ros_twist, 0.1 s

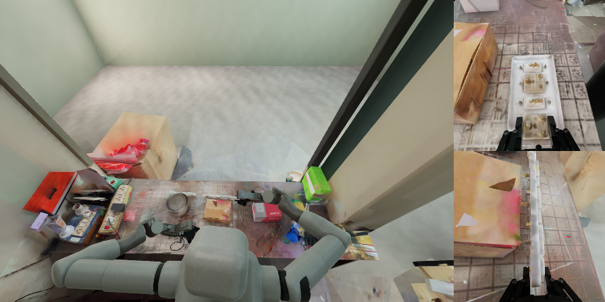R 449 -62 47, 25 71 -66, 95 -6 30, 18. L 225 139 24, 4 -80 -60, -100 -5 0, 34. Camera -52 -32 1102, 64 4 -76, 5 -100 -1

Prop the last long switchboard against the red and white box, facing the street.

right_twist: {linear: {x: 0.003, y: -0.006, z: -0.007}, angular: {x: 0.00, y: 0.00, z: 0.00}}
right_gripper: {position: 0.003}
left_twist: {linear: {x: -0.003, y: -0.004, z: -0.002}, angular: {x: 0.02, y: 0.01, z: 0.02}}
left_gripper: {position: 0.022}
